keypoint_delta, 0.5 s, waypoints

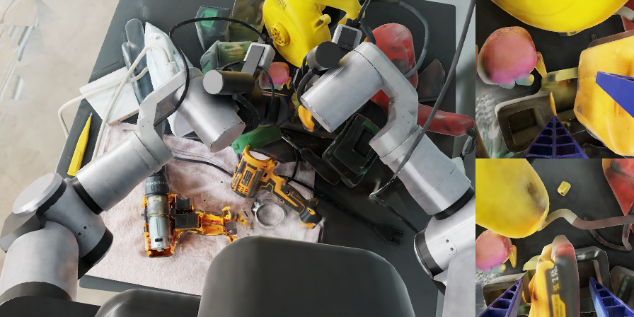R 154 1048 322, 2 94 33, 95 9 -30, 64. L 86 1086 301, 50 82 28, 86 -43 -30, 0. Camera 1145, 0 98 18, 100 0 0

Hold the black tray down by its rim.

R497501499507502498498499500 L500510498500500500500500500
